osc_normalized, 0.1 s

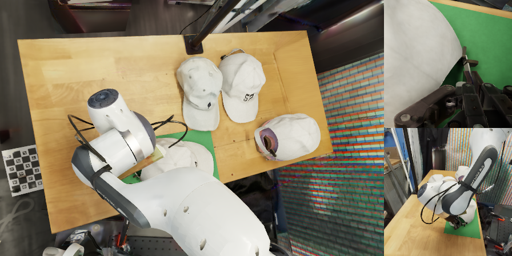R 382 150 28, -41 -41 -82, -61 79 -9, 3. Camera 383 292 886, 19 -35 -92, 15 -91 38

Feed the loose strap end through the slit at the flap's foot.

[0.001, -0.003, -0.001, -0.004, -0.002, 0.000, 1.00]
